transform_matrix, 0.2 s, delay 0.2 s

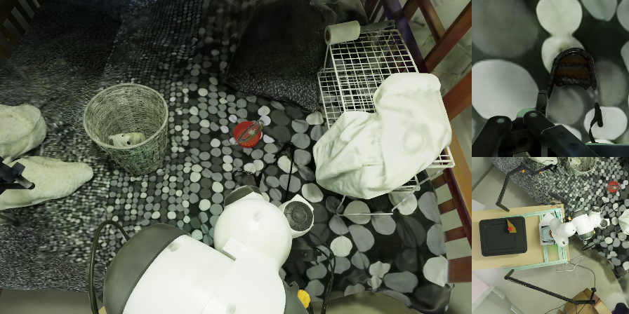R 420 71 85, 8 9 -99, -70 72 1, 72. Camera 183 31 1011, 32 32 -89, 71 -71 0
matrix: -0.712 -0.697 0.082 0.420 -0.691 0.717 0.093 0.071 -0.124 0.009 -0.992 0.085; gripper: 0.072

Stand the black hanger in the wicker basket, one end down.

matrix: -0.711 -0.698 0.088 0.428 -0.692 0.717 0.086 0.073 -0.123 0.001 -0.992 0.052
